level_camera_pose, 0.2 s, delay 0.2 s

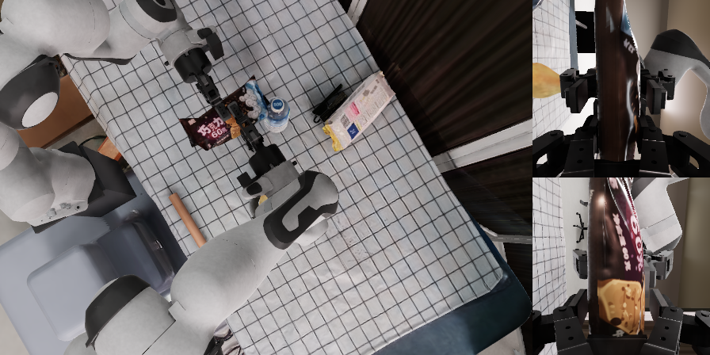R -67 1101 255, -54 1 84, -1 -100 1, 55. L -93 1098 250, 53 0 -85, 0 -100 0, 28. Camera 1347, 0 100 10, 100 0 0
R483775314446501584499400501055 L477774313553500415500400500028

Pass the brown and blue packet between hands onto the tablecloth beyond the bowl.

R484775314446500584500400500027 L477774313553500415500400500027
